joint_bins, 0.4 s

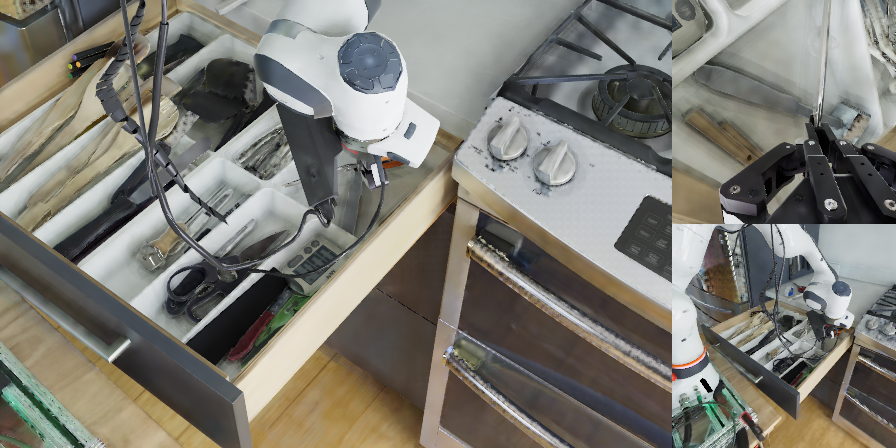R joints 2 35 -20 -116 71 145 -47, 604 -146 -91, 33 30 -90, 42 80 42, 11. Camera -77 -723 827, 47 44 -76, 68 -73 0

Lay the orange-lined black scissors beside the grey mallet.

127 128 129 128 127 128 128 0
